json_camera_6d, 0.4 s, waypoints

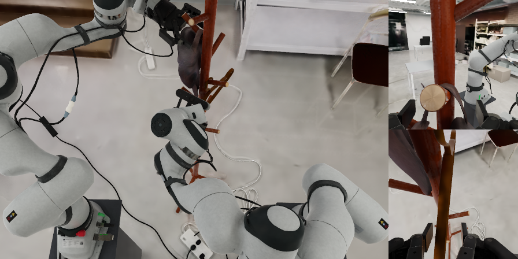R 6 -46 1294, 29 -10 95, 86 46 -21, 45. L 16 -282 1055, 81 59 -7, -57 74 -37, 86. Camera 2353, 2 -43 -90
{"right": {"position": [0.006, -0.046, 1.294], "rotation": [0.413, -0.884, -0.218, 0.864, 0.456, -0.212], "gripper": 0.045}, "left": {"position": [0.016, -0.282, 1.055], "rotation": [0.163, -0.338, -0.927, -0.568, 0.736, -0.368], "gripper": 0.086}}

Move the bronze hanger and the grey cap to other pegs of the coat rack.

{"right": {"position": [0.005, -0.043, 1.286], "rotation": [0.411, -0.887, -0.209, 0.865, 0.452, -0.217], "gripper": 0.045}, "left": {"position": [0.006, -0.291, 1.052], "rotation": [0.163, -0.339, -0.926, -0.568, 0.736, -0.370], "gripper": 0.087}}
